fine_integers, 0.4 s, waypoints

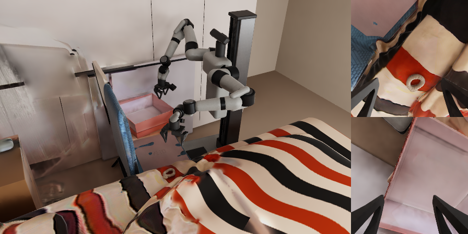R 273 -278 191, 1 3 -100, 77 64 2, 69. L 406 352 280, 6 13 -99, -75 66 4, 89. Camera 832 1563 1320, -28 -78 -56, -94 34 0
27303,-27764,19106,-13310,-28420,-415,6890,40645,35230,27983,-12528,27571,1415,8931

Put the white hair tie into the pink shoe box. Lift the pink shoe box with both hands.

25822,-32425,18105,-18185,-25632,-249,6984,46657,43127,26401,-18941,23037,2152,8931
